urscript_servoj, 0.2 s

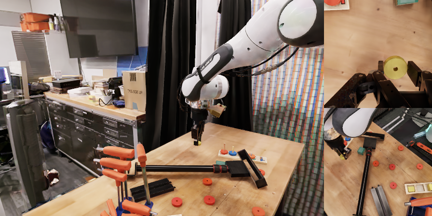R joints -18 26 -3 -104 4 131 -42, 611 -232 99, 1 1 -100, -32 95 0, 36. Camera 153 463 475, 68 -69 -25, -72 -70 -2
servoj([-0.3218, 0.4555, -0.0523, -1.8075, 0.0664, 2.2786, -0.7310])
rq_move(141)

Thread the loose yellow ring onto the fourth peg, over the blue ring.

servoj([-0.3568, 0.3986, -0.0724, -1.8732, 0.0660, 2.2752, -0.7623])
rq_move(255)
